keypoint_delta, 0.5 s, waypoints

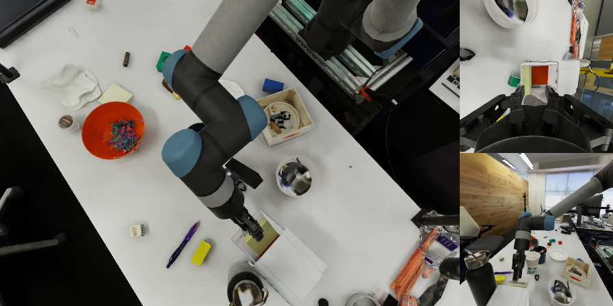R 50 682 17, 46 77 -45, 55 -64 -53, 44. Camera 806, 0 96 28, 100 0 0

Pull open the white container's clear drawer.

R495482505493503502501498499
